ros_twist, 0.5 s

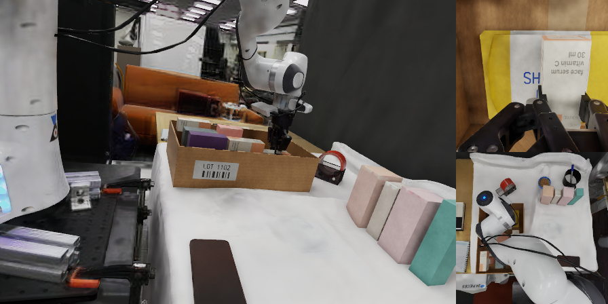R 638 357 77, 1 -1 -100, 0 100 -1, 35. Camera 183 -450 347, 31 90 -31, 95 -27 19

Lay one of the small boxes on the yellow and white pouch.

twist: {linear: {x: 0.001, y: 0.000, z: 0.000}, angular: {x: 0.00, y: 0.00, z: 0.00}}
gripper: {position: 0.000}
